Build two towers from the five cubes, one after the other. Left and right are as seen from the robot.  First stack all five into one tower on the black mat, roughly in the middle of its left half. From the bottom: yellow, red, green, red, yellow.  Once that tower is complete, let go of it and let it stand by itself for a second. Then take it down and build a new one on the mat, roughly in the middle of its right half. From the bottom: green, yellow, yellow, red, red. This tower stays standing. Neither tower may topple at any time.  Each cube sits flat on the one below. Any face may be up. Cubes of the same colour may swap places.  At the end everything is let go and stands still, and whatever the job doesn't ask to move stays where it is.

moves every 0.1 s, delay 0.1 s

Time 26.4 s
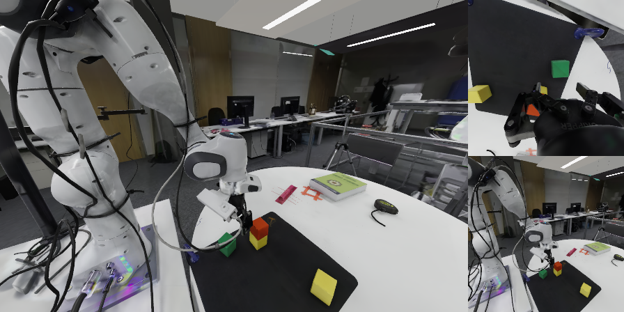C521 R493614353498600500428499569087e417463340

R485506495501496499500
R486507496501496499500
R486508497500497499500
R487509498
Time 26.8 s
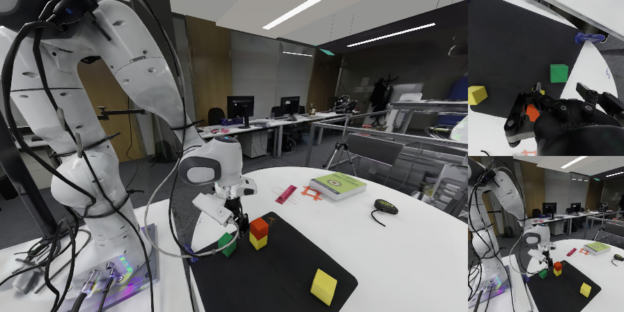C521 R490616352499600500425499566087e417463340

R488509498500498500500
R488510498500497500500
R489510498
R491508499
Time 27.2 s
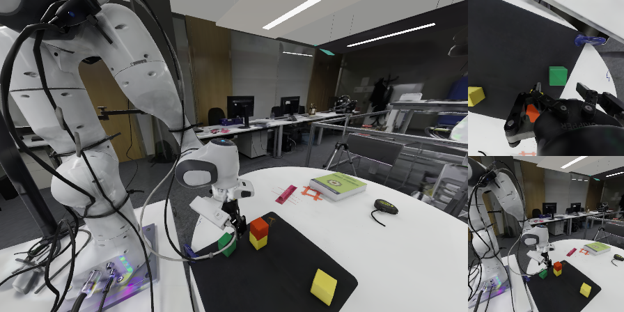C521 R488618351500600500424500565087e418464341

R492505499
R494503500
R494502500
R494502500
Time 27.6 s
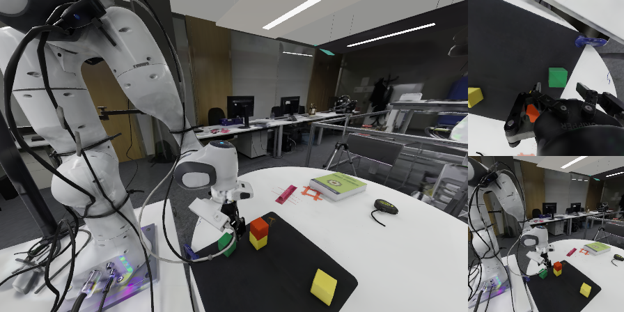C521 R488619351500600500424500564087e419464341

R494502500
R494502500
R496501500
R498500501
hold
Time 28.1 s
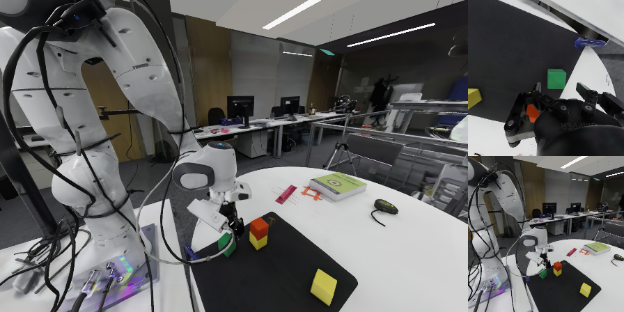C521 R486620351499600500423500564087e419464341

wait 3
R501503501
R501508501
R501511501
R501515500
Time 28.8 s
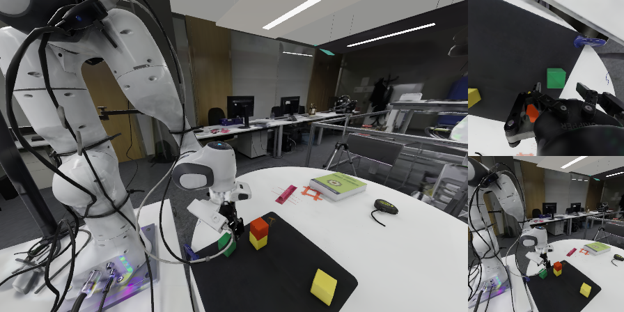C521 R486620352500600501424499564087e419464342

R501517499
R502518499
R502518499
R503518500
